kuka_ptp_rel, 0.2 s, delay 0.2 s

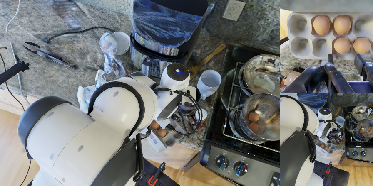R joints -2 -10 1 -160 0 149 14, 376 -9 68, 0 0 -100, 27 96 0, 42. Camera 9 -141 1040, 35 25 -90, 59 -81 0

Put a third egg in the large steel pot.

PTP_REL {A1 0.32, A2 0.01, A3 -0.31, A4 0.02, A5 -0.16, A6 -0.01, A7 0.13}
GRIP(41.7)
